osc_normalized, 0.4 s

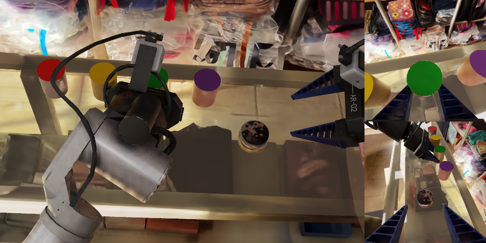R 368 -44 106, 15 80 -58, 98 -18 0, 66. L 468 172 20, 77 -21 -60, -26 -97 0, 41. Camera -1 203 738, 49 -9 -87, -5 -100 8

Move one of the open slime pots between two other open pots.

[0.000, 0.000, 0.000, 0.000, 0.000, 0.000, -0.27, 0.003, -0.003, 0.002, -0.004, -0.001, -0.008, -0.25]
